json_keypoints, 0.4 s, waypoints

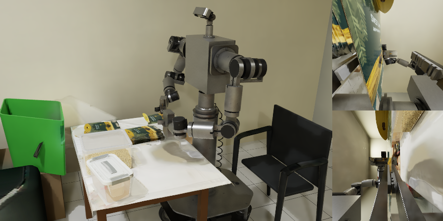R 264 -91 177, 42 91 -1, -1 -1 -100, 2. L 300 16 200, 0 -100 -1, 0 -1 100, 78. Camera 905 1739 908, -32 -88 -34, -94 34 0
{"right": {"points": [213.5, -199.3, 178.3, 264.5, -90.6, 188.2, 264.4, -90.7, 166.4]}, "left": {"points": [299.8, 135.8, 201.0, 300.0, 15.4, 248.9, 299.6, 16.3, 151.2]}}

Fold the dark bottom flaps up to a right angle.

{"right": {"points": [237.9, -199.2, 179.5, 288.7, -90.4, 188.2, 288.6, -90.5, 168.2]}, "left": {"points": [271.4, 138.6, 200.6, 276.7, 18.4, 248.7, 275.6, 19.0, 151.1]}}
